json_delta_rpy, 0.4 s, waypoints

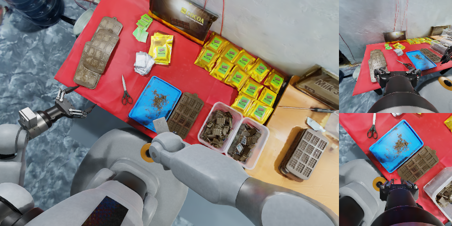R 307 -35 32, 4 4 -100, 76 -65 0, 29. L 296 330 122, 78 -22 -59, -27 -96 0, 102. Camera 355 -19 895, 6 3 -100, 50 -87 0

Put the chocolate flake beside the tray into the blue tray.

{"right": {"position": {"x": -8.2, "y": -4.8, "z": -22.2}, "rotation": {"roll": 0.1, "pitch": 0.2, "yaw": -2.4}, "grip": 0.27}}
